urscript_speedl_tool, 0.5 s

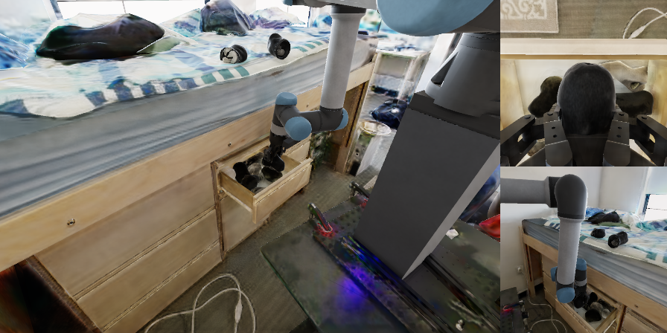R 113 600 865, -8 99 8, -71 0 -71, 45. Camera 168, 1 59 81, 100 -2 0

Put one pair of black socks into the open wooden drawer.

speedl(in_tool([-0.011, 0.000, 0.057, 0.00, -0.13, -0.01]), a=5)
rq_move(240)
